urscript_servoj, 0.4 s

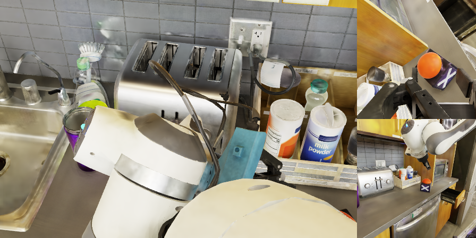R joints 13 -9 31 -130 -49 97 -6, 434 148 265, 36 -75 -56, -77 9 -63, 56. Camera 14 167 818, 68 25 -69, 35 -94 0
servoj([0.2321, -0.1531, 0.5374, -2.2730, -0.8548, 1.6861, -0.1114])
rq_move(92)

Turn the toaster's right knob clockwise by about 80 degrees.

servoj([0.2758, 0.0779, 0.6000, -2.3231, -1.4061, 1.7612, -0.1811])
rq_move(90)
